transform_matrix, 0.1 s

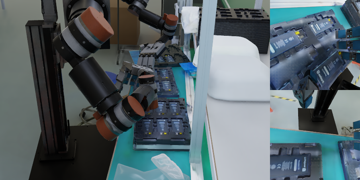R 215 -139 95, -36 -18 -91, -53 -77 36, 138, tips -101 -34 149, -160 -196 130, -132 -216 127, -103 -234 125. L 359 134 47, 18 -9 -98, -5 -100 8, 81, tips -102 49 144, -128 160 144, -89 159 142, -58 168 137. Base. Camera 140 -1597 872, 8 88 -47, 100 -9 0
right matrix: 0.767 -0.528 -0.365 0.215 -0.613 -0.770 -0.176 -0.139 -0.188 0.358 -0.914 0.095; gripper: 0.138; thumb: -0.101 -0.034 0.149; index: -0.160 -0.196 0.130; middle: -0.132 -0.216 0.127; ring: -0.103 -0.234 0.125
left matrix: 0.983 -0.050 0.178 0.359 -0.035 -0.996 -0.087 0.134 0.181 0.079 -0.980 0.047; gripper: 0.081; thumb: -0.102 0.049 0.144; index: -0.128 0.160 0.144; middle: -0.089 0.159 0.142; ring: -0.058 0.168 0.137
base: 0.000 0.000 0.000

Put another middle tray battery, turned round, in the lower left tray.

right matrix: 0.769 -0.527 -0.363 0.215 -0.612 -0.771 -0.176 -0.139 -0.187 0.357 -0.915 0.095; gripper: 0.139; index: -0.160 -0.195 0.131; middle: -0.132 -0.215 0.127
left matrix: 0.983 -0.051 0.179 0.359 -0.036 -0.996 -0.086 0.134 0.182 0.078 -0.980 0.057; gripper: 0.079; index: -0.128 0.161 0.144
